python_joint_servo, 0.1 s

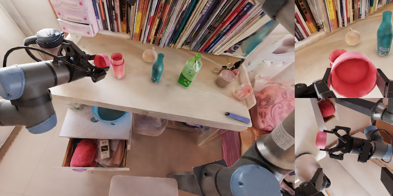R joints -68 -110 -59 -104 135 144, 556 -104 455, -29 64 -71, -72 34 61, 86. L joints -100 -108 -126 19 57 32, 547 10 224, 59 -65 -47, -79 -58 -20, 68. Camera 114 -38 655, 47 -20 -86, -24 -97 10
right.servo_j([-1.191, -1.920, -1.035, -1.811, 2.354, 2.520])
right.gripper.move(0.086)
left.servo_j([-1.743, -1.876, -2.193, 0.336, 0.998, 0.566])
left.gripper.move(0.068)

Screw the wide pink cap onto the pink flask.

left.servo_j([-1.719, -2.019, -2.180, 0.825, 0.858, 0.403])
left.gripper.move(0.027)
